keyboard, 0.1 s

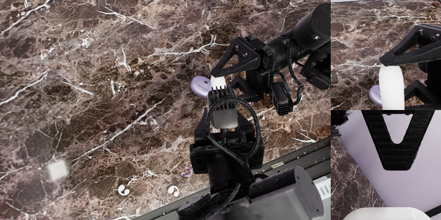R 97 526 143, -87 -5 -50, -22 -86 47, 68. L 86 488 87, -1 50 86, 99 -14 9, 40. Camera 753, 0 98 19, 100 0 0

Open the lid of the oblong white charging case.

R> x4 L> d2 r1 w1 l1
